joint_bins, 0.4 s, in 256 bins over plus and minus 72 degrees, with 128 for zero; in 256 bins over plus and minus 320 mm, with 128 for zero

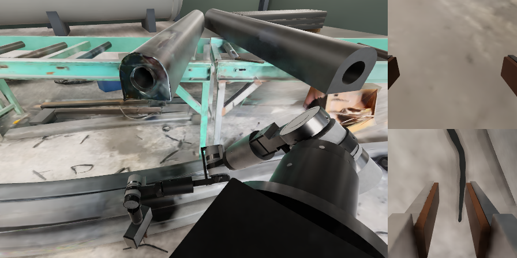R joints -57 82 36 -70 31 86 23, 511 -197 116, 0 0 -100, 37 -93 0, 19. L joints -81 -88 104 -100 16 46 -20, 634 469 173, 74 2 -67, 1 -100 -1, 74. Torso joints 135. Base. Head -52 37. Camera 109 -46 1016, 50 -63 -60, -78 -63 1

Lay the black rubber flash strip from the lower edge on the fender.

126 130 128 133 126 123 128 126 128 128 128 128 128 128 128 255 128 128 128 128 128 128
